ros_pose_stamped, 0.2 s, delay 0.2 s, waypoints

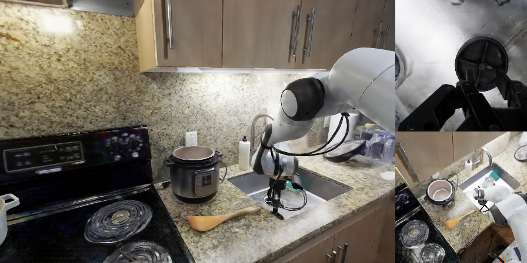R 586 -272 73, 0 -1 -100, -67 74 -1, 34. Camera 3 423 675, 88 -42 -24, -43 -90 -2
pose: {position: {x: 0.5857, y: -0.2722, z: 0.0731}, orientation: {x: 0.358, y: -0.934, z: 0.004, w: 0.003}}
gripper: {position: 0.0336}

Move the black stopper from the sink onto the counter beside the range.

pose: {position: {x: 0.5829, y: -0.2694, z: 0.0754}, orientation: {x: 0.359, y: -0.933, z: -0.001, w: 0.000}}
gripper: {position: 0.0330}
